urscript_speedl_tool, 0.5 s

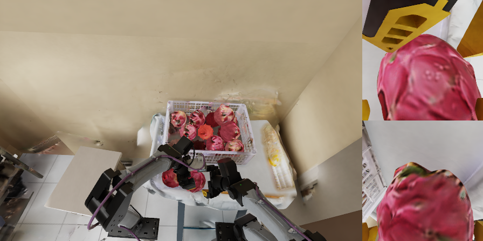R 123 805 285, -54 76 36, 8 47 -88, 82. L 64 780 296, 49 87 -5, 11 -12 -99, 82. Camera 885, 2 78 62, 100 -2 0

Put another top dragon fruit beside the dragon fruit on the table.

speedl(in_tool([-0.002, 0.070, -0.015, -0.29, 0.02, -0.06]), a=5) # right
rq_move(34) # right
speedl(in_tool([0.029, 0.010, -0.003, -0.05, 0.12, 0.04]), a=5) # left
rq_move(33) # left
